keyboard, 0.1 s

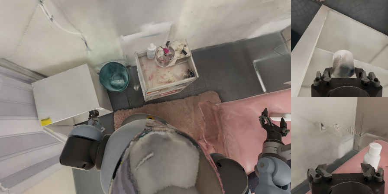R 622 716 33, 49 45 75, 84 -1 -54, 84. L -480 1341 74, -40 80 44, -73 1 -68, 57. Camera 1684, 0 99 16, 100 0 0

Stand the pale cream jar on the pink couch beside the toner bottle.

R> s1 L> d10 r21 s12 e2 x41
